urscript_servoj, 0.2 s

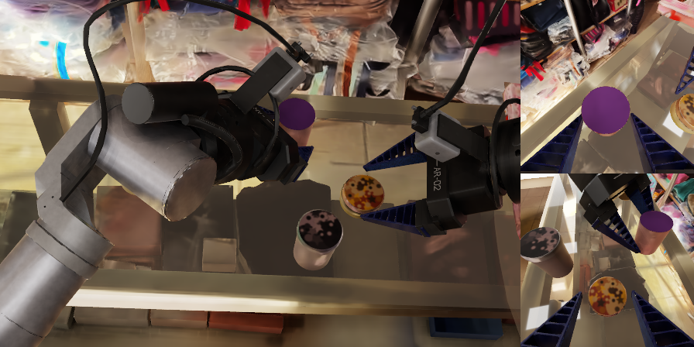R joints -46 -55 42 -110 -89 50 -124, 375 -2 29, 14 80 -59, 99 -17 0, 65. L joints -28 46 -19 -112 60 56 101, 461 86 24, 51 -62 -60, -77 -64 0, 62. Camera -1 203 738, 49 -9 -87, -5 -100 8
servoj([-0.8008, -0.9528, 0.7340, -1.9190, -1.5597, 0.8659, -2.1696]) # right
rq_move(94) # right
servoj([-0.4829, 0.8031, -0.3340, -1.9595, 1.0437, 0.9793, 1.7612]) # left
rq_move(101) # left

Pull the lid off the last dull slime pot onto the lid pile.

servoj([-0.7991, -0.9982, 0.7102, -1.9751, -1.5725, 0.8752, -2.1331]) # right
rq_move(93) # right
servoj([-0.4630, 0.8786, -0.2644, -2.0451, 1.1203, 1.0264, 1.7361]) # left
rq_move(98) # left
